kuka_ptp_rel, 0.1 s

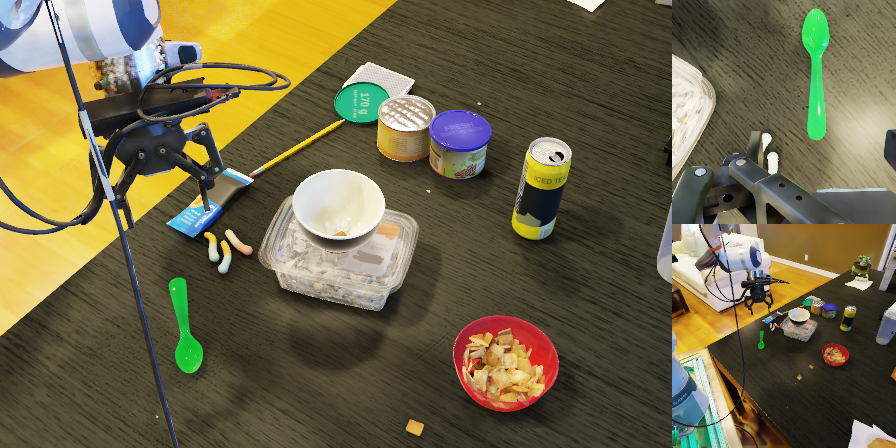R joints 30 28 11 -112 -19 119 -9, 426 304 126, -12 -37 -92, -89 45 -6, 88. Camera 107 -359 862, 46 52 -73, 75 -66 0

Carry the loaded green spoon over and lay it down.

PTP_REL {A1 0.00, A2 0.08, A3 0.01, A4 0.00, A5 0.01, A6 0.09, A7 -0.02}
GRIP(87.5)
